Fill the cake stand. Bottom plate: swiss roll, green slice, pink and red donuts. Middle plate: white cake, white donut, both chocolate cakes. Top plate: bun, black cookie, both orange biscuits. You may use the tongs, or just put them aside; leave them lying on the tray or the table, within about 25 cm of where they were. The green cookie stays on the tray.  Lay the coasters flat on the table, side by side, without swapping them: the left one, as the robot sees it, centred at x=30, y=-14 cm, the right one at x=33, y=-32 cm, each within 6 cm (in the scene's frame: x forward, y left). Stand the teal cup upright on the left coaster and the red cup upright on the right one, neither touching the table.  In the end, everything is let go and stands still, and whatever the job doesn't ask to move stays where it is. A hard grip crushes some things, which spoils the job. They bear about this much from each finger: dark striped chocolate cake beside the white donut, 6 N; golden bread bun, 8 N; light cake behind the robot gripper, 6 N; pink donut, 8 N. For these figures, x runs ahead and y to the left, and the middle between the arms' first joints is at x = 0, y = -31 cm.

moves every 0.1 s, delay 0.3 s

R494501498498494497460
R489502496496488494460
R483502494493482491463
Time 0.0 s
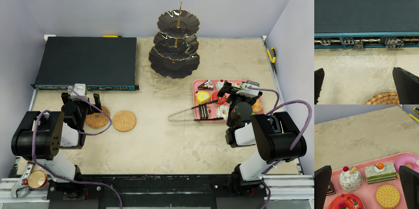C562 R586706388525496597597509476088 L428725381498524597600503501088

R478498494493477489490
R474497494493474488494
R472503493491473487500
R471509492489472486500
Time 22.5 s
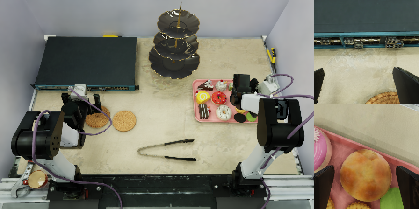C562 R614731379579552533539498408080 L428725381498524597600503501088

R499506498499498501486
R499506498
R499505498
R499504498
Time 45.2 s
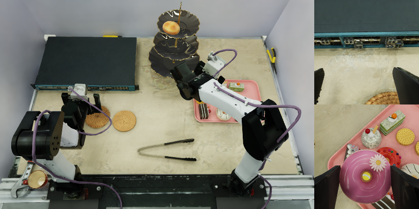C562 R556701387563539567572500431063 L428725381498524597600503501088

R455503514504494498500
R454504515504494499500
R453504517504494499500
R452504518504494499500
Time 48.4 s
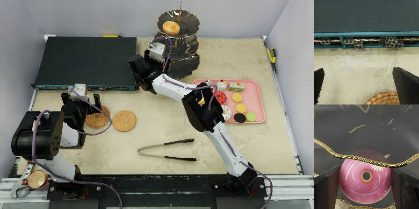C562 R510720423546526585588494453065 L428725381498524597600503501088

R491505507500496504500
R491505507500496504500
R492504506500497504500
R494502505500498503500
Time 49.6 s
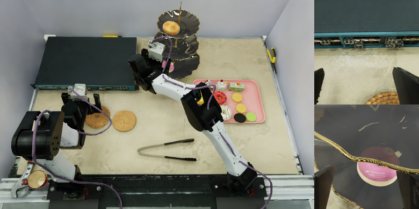C562 R508721425542527586590498457081 L428725381498524597600503501088

R498483493
R493479483
R491476474
R485473462
R481467454
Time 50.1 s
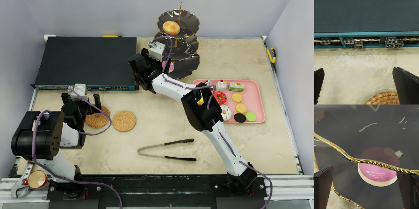C562 R507721425542528586590498456081 L428725381498524597600503501088

R489463450502499500500
R500464449502499499500
R519471454500497499500
R530475462500496499500
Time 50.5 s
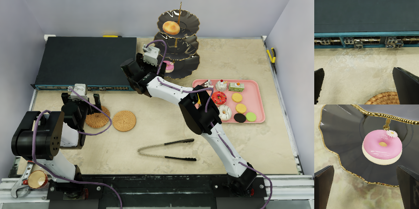C562 R501720417540530587591497459081 L428725381498524597600503501088

R538480470499493500500
R537482476499490502500
R535483480499487503500
R536484483499486503500
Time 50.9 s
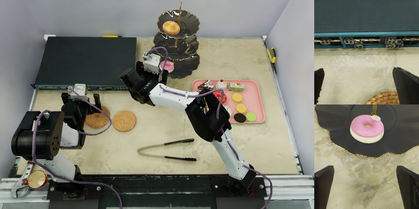C562 R505716403537531587593494463081 L428725381498524597600503501088

R535485484498484503500
R534486483498483503500
R533487482498482503500
R532489481498482502500
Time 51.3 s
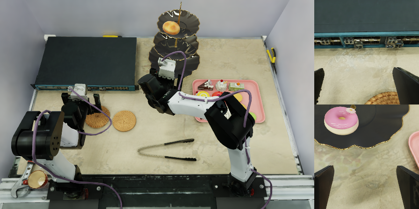C562 R519715395529535589596493472081 L428725381498524597600503501088

R532491480497482502500
R532492479497481501500
R532494478497481501500
R532496477497481501500
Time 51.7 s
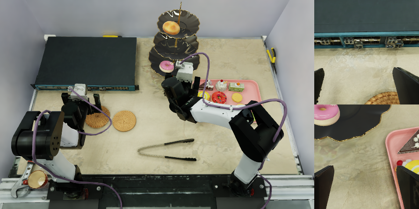C562 R532713389517540590599494484081 L428725381498524597600503501088

R531497477497480501500
R531499477496480500500
R531501475496479499500
R530504473494478498500
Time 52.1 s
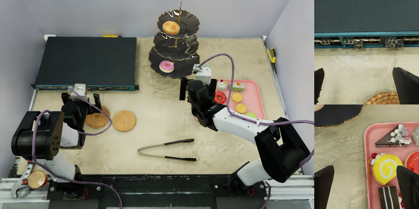C562 R543711384506544590600496495081 L428725381498524597600503501088

R530509470493478498500
R529512468492477497500
R527514467491476497500
R523515467491476498500
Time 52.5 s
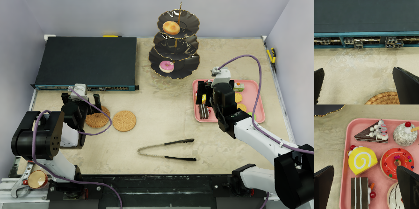C562 R559708379494545589600499508081 L428725381498524597600503501088

R511515472492479498500
R505517473493479499500
R501516475494480499500
R504514477495482500500
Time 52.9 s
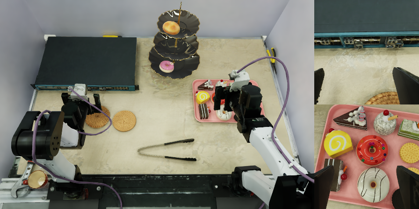C562 R573708374485550585598498518081 L428725381498524597600503501088

R505511480497485500500
R497508483498486500500
R493509487499488501500
R491510489500490501500
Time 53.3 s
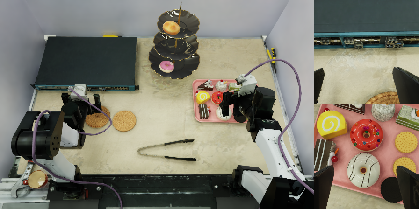C562 R578710369476555580596499529081 L428725381498524597600503501088

R493511491500492501500
R495515491500493500500
R495516492500493500500
R495516493500494500500
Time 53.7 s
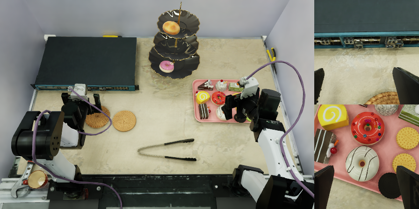C562 R579712367471556578594500534081 L428725381498524597600503501088

R495511495501494501500
R495508497502494501500
R494505497502495501500
R493506497502495500500
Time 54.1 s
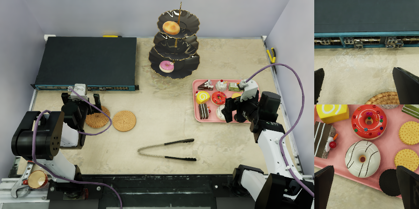C562 R579715365470557576593501536081 L428725381498524597600503501088

R493506497502495500500
R493506497501495500500
R495504497501496500500
R496500499502497500500
